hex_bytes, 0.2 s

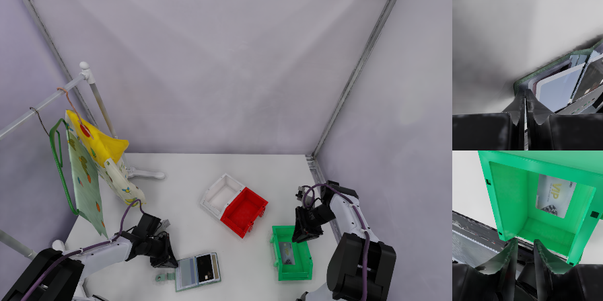R 279 774 295, -46 89 2, 89 46 3, 17. L -167 878 235, 53 84 10, 82 -54 17, 0. Camera 893, 2 73 68, 100 -3 0

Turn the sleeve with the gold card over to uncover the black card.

7D36A58368357CC7C8CCA8007FC806800800800FFF
